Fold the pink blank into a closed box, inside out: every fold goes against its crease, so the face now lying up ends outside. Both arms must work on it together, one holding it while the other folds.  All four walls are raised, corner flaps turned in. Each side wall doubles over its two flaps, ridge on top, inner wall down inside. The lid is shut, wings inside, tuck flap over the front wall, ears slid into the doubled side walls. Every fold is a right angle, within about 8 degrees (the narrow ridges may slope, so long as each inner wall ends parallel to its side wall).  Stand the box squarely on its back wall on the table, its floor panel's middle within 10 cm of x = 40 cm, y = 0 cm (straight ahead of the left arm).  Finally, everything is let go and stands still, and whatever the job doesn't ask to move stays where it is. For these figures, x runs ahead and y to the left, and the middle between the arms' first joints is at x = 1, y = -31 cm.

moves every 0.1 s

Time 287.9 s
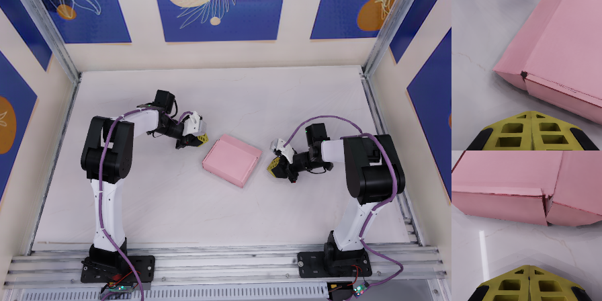C560 R531740370420560508527523593000 L482732396583556499492510401000

R489488538525504500500 L506515489489504506500
R489487537525504500500 L505514489490503506500
R489486536524503501500 L504514489490502506500
R489486535524503501500 L505514489490502506500
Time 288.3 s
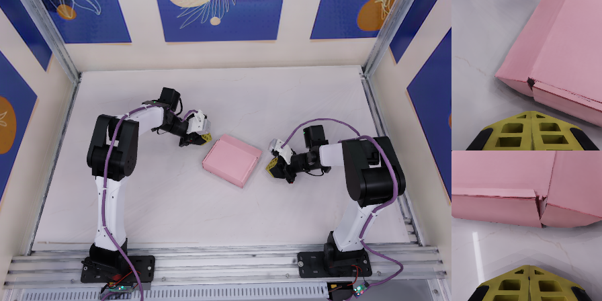C560 R531741371422561513531521593000 L484733397582558497489509401000

R489486535524502500500 L504514490490502506500
R490487533523502500500 L503514489490502505500
R491486532522501500500 L501513487489502505500
R492486531522501501500 L499512485489501505500
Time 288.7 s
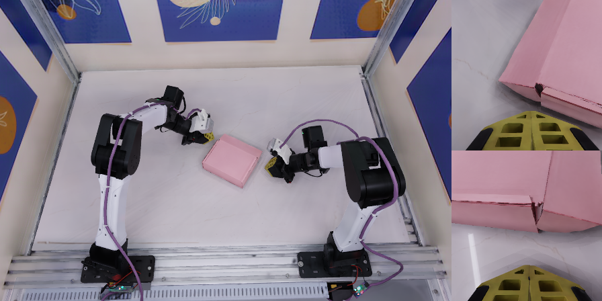C560 R530741372422561516533519592000 L486734399581559495488509401000

R492487531521500501500 L498511485490501504500
R492486531521500501500 L497511484490501504500
R493486530520500501500 L498511484490501504500
R494486528519500501500 L498511485490500504500
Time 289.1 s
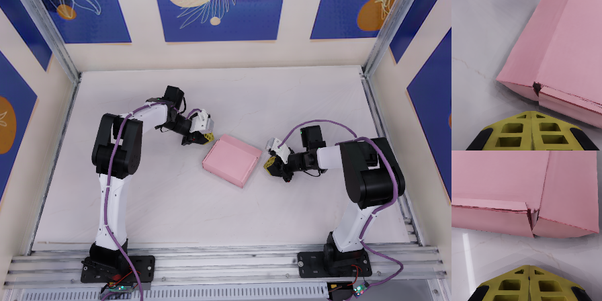C560 R529741373423562518534515593000 L486735398580559494487508401000

R496487526517500502500 L498509486491500503500
R496486523516499503500 L498507489493500503500
R496487520514499503500 L498504492495500502500
R496489516512499503500 L498502495497500501500
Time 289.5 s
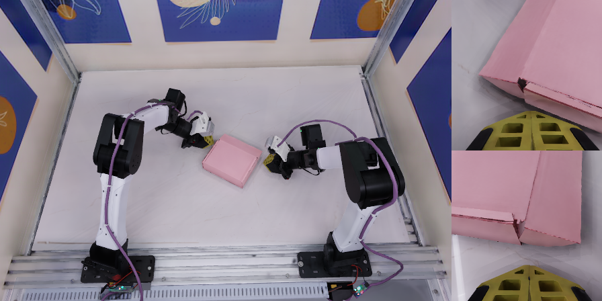C560 R529740376424561523534508594000 L485737395579561490487501401000

R497490513510499503500 L499501498
R497492510508499502500
R498495506505499502500
R498497503503499502500
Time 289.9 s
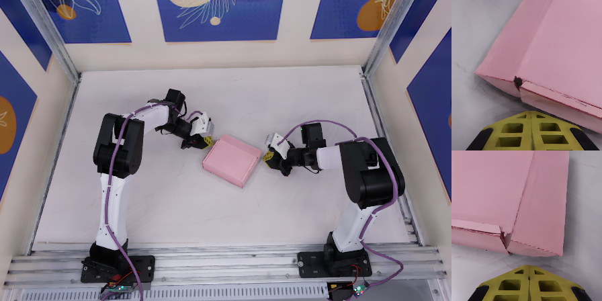C560 R528738379423558527534501594000 L485737395578561489487500401000

R499498501
hold
R500501498
R500502498
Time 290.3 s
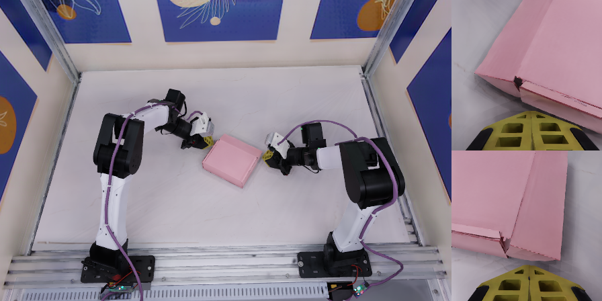C560 R528737380422556527533501594000 L485737395578561489487500401000

R500502499
R501502499
R501502500
R500502499
R500502499
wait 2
R498501499 L504499501
R496501498 L506499502
R496502497 L508499502
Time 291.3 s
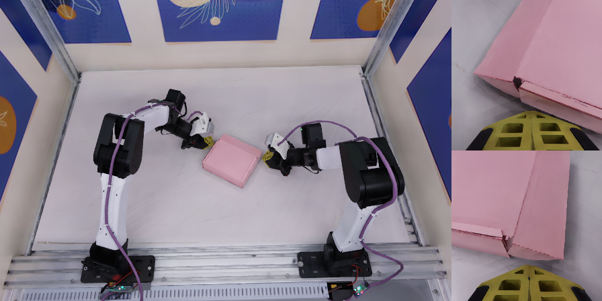C560 R528738379422556526533501594000 L485737394578561489486499401000

R495501498 L508499502
R495500500 L508498502
R495499503 L506497503
R495499504 L504497504
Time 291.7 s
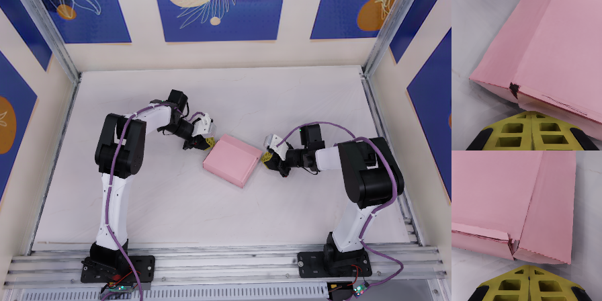C560 R527738378421556526532501595000 L487738394578561488485499401000

R496500504 L503497504
R497499504 L503497504
R498498505 L503497504
R498498505 L503498503
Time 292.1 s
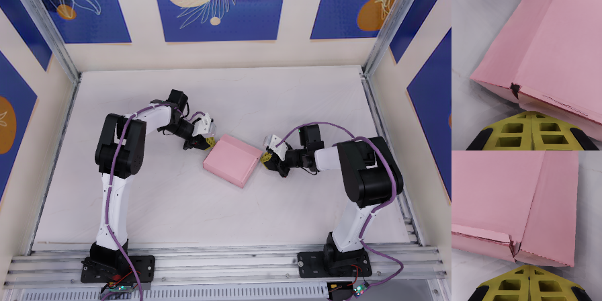C560 R526738378421556525532502595000 L487738394578561488486499401000

R498498505 L502498503
R498498505 L502498502
R500499505 L501498501
R500499505
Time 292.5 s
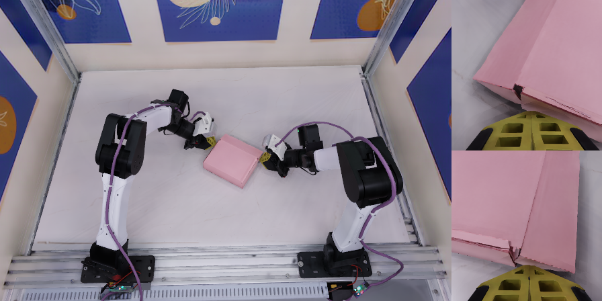C560 R526738378422557526533502595000 L488737394578561489487499401000

R501498504
R500498503
R500498503
R500498502
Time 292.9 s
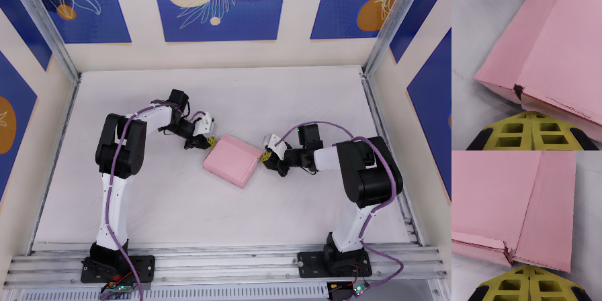C560 R526738379422557527533502594000 L488737394578561489487499401000

hold
hold
hold
hold
R512497496 L493490504
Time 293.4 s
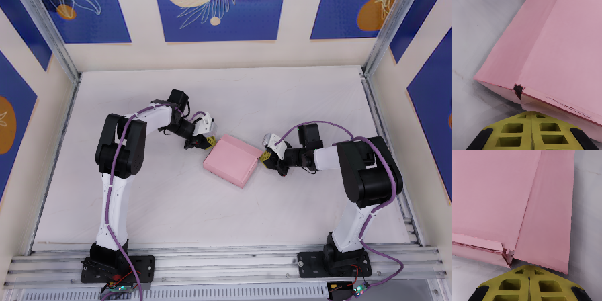C560 R526738379422557527533501594000 L488737395578561489487500401000

R524494492 L487481507
R526493495498492502540 L487470502
R524492498495485505540 L488466491
R515491501494477507540 L497472478496499501500
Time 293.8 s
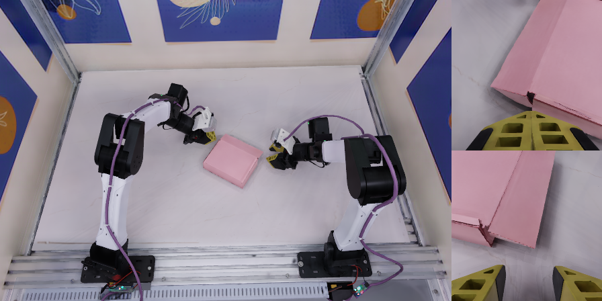C560 R533735385421556525529498596042 L487732396579561490486502401000

R510499494490473509531 L509473472
R505504483486471510524 L518481467
R502503476484472511509 L524490468
R499498471485479510500 L518497479
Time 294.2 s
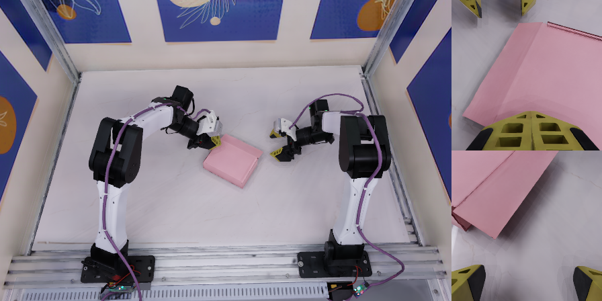C560 R535737392416554503503500600069 L493727387578561487484499401000

R492494466484480510500 L507498491
R487491465483480511500 L498495501501497500500
R489491471485485510500 L495500502502497500500
R491492470485490508500 L496505500
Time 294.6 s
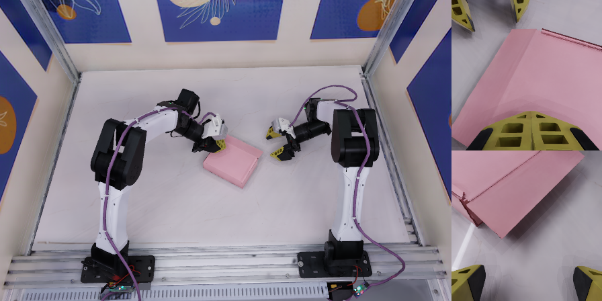C560 R533738390415551486486503599069 L496728385578561487485498401000

R494489469485495506500 L495506500
R492490475487498506500 L495504499
R490492479488500505500 L495503500
R488493479488500505500 L495504499
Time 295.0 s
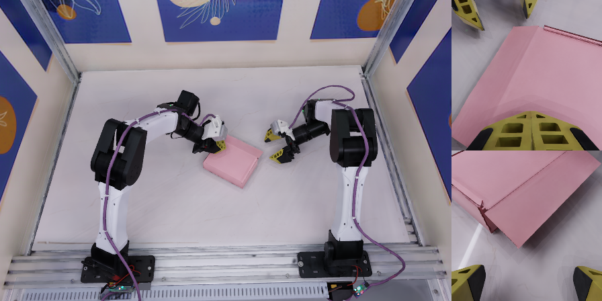C560 R532737388415549482482504598069 L496729385579560488485500401000

R487494479488500505500 L494504499
R487495480489501505500 L494505498
R488495482489502504500 L494506498
R490495483490502504500 L494506497
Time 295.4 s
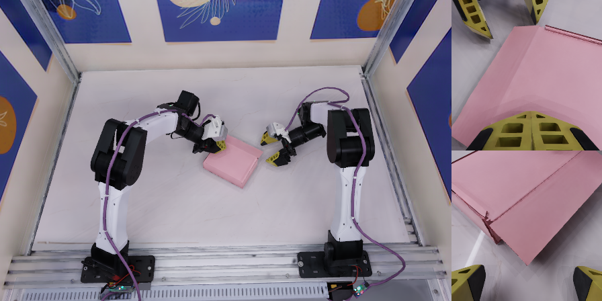C560 R529739385415548480481507598069 L496729386579560489485501401000

R493492486492502504500 L494506497
R495490488492502504500 L494506497
R497489488492502504500 L494505497
R497489488492502504500 L494505498
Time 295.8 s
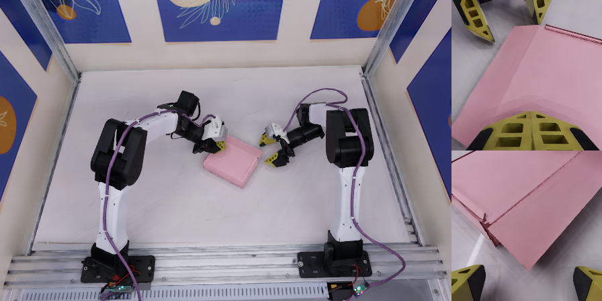C560 R528739385415548480481508598069 L496729386579560489485501401000

R497489488493502504500 L494505498
R497489488493502504500 L495503498
R498489490494502503500 L496502499
R498488493496501502500 L496502498
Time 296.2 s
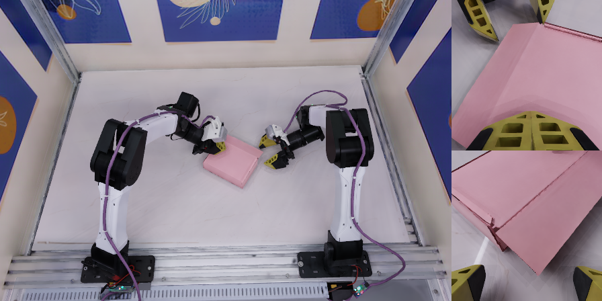C560 R528739383413545479482511598069 L496730385579560489486501401000

R499489496497500502500 L496502499
R500493495 L496502499
R500497496 L496501499
R501500498 L496501499
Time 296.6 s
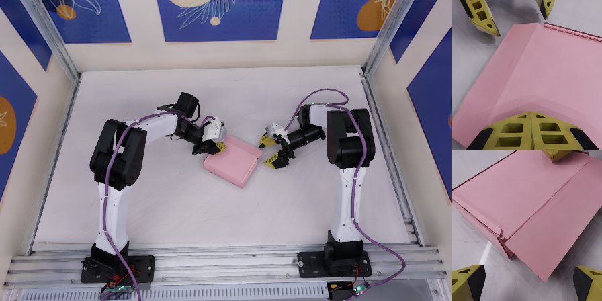C560 R527736382413543478483514597069 L496730385579560489486501401000

L497501499
L497501499
R500501502 L498501499
R500501502 L498501499
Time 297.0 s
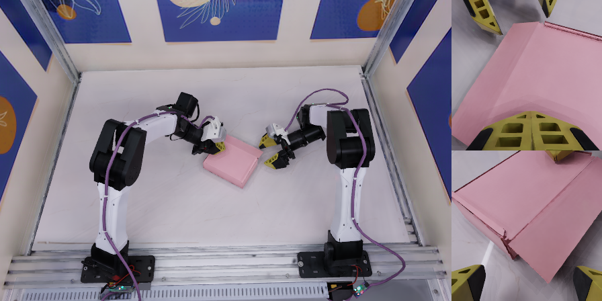C560 R527736382413543478482515597069 L495730385579560489486501401000

R500501502 L498501499
R500501502 L499501499
R500502502
R500502501
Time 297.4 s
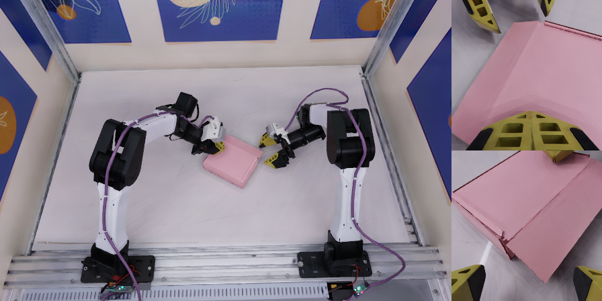C560 R527736382413543478482514597069 L495730385579560489486501401000

R500502500
R500503500
R500503500
R500503500
R500503500
R500505498
R499506497
R498506494
R496506492
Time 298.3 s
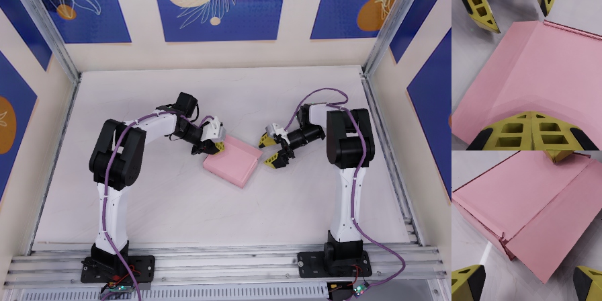C560 R527736381413543477482514597069 L495730385579560489486500401000

R494506490
R494503492
R496500496
R498496501503502500500
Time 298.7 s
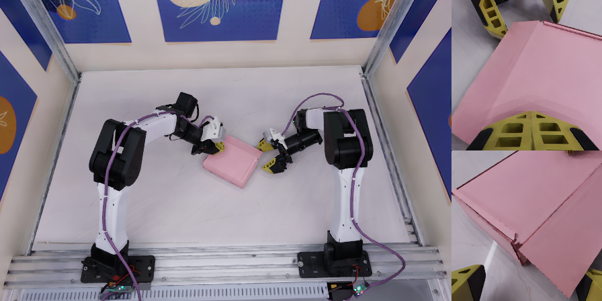C560 R525739378413543475481516597069 L495730385579560489486500401000

R499488504504502500500
R499481505503502500500
R498476503503502500500
R497473502
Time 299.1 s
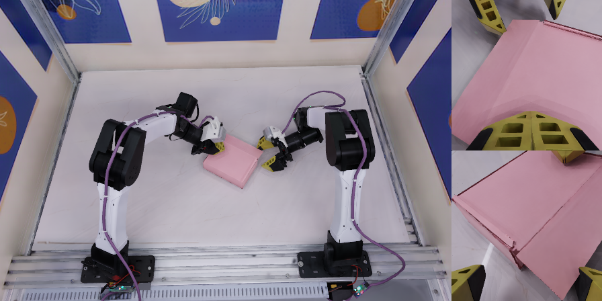C560 R525735379413544477482514597069 L495730385579561489486500401000

R495471499
R493472495
R492475492
R492478489
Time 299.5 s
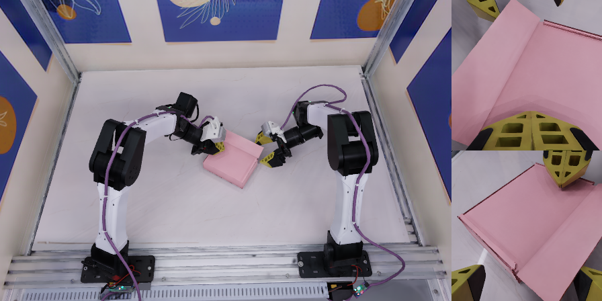C560 R523729379413545479481510598069 L495730385579561489486500401000

R493483488497501500500
R496489490496501500500
R496491492497502500500
R496492491497502500500
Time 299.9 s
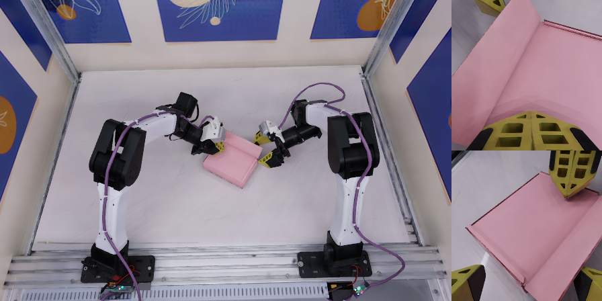C560 R521726377414545477481513597069 L495730385579561489486500401000

R495491490
R494490492
R495491494
R496493497502502502500
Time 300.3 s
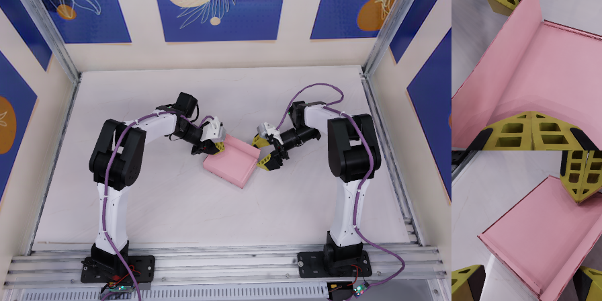C560 R520725374414545476481516597069 L495730385579561489486500401000

R498494500502502502500
R499495501503502502500
R499494502503501502500
R499494502503501502500
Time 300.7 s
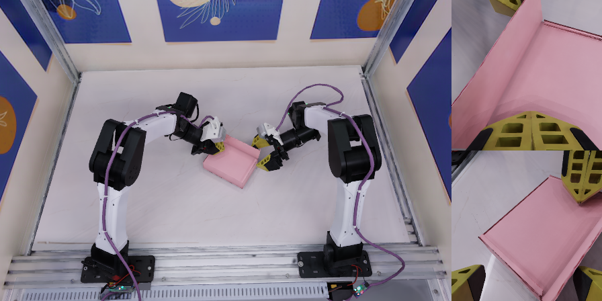C560 R520725374414545476482516597069 L495730385579561489486500401000

R499494502503501502500
R499494502503501502500
R499496501
R499498501
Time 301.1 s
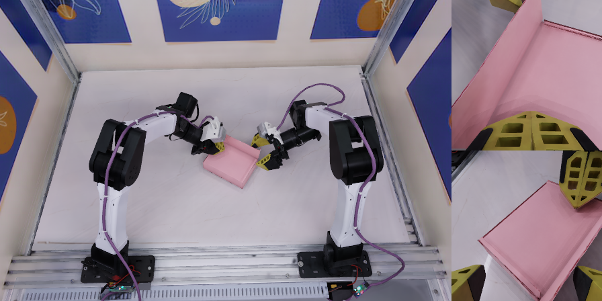C560 R519723374413544478482513597069 L495730385579561489486500401000

hold
hold
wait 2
R505488502
R511475505
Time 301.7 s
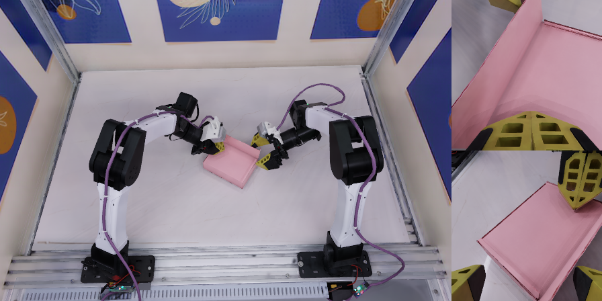C560 R519723374413544478482513598069 L495730385579561489486500401000

R511475506495506496460
R510479506491512493460
R510488503486518490475
R510498504484521487495
